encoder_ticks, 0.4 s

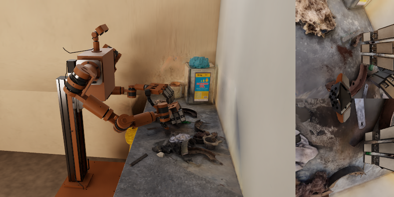R joints 146 -88 -136 -51 -65 -52 77, 506 27 28, 22 -22 -95, -84 -53 -7, 73, tips -132 -44 138, -175 -127 131, -152 -157 130, -126 -181 117. L joints -57 -81 -96 124 -108 -25 -72, 408 263 88, 1 7 -100, 93 37 3, 71, tips -132 54 133, -163 133 128, -139 162 127, -113 187 115. Camera 511 -1715 871, -9 93 -34, 99 10 0
3711,1047,504,1465,1308,1462,2925,73,-132,-44,138,-175,-127,131,-152,-157,130,-126,-181,117,1401,1124,952,3461,824,1766,1224,71,-132,54,133,-163,133,128,-139,162,127,-113,187,115

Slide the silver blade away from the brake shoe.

3712,1044,502,1473,1308,1461,2921,72,-132,-44,139,-175,-126,128,-152,-157,129,-126,-182,117,1401,1124,952,3461,824,1766,1224,70,-132,54,133,-163,133,128,-140,163,127,-114,187,115
